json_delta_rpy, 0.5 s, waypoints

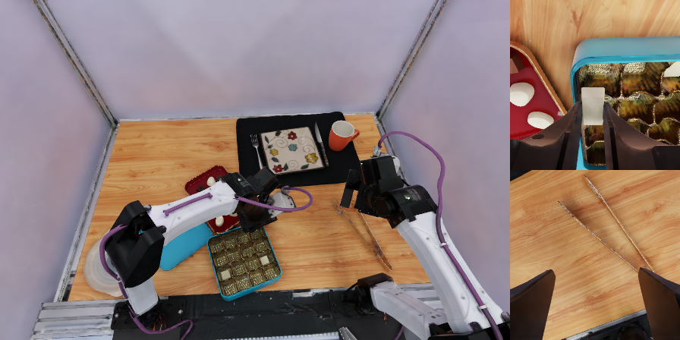R 229 -304 184, 55 -23 -80, -35 -94 3, 84. L 217 9 81, 5 -28 -96, -96 -27 2, 20. Camera -99 23 874, 55 -3 -83, -5 -100 1

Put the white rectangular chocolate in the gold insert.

{"right": {"position": {"x": 0.2, "y": 0.0, "z": 0.1}}, "left": {"position": {"x": -43.5, "y": -30.0, "z": 0.0}, "rotation": {"roll": -1.8, "pitch": -1.7, "yaw": 1.6}, "grip": 0.10}}
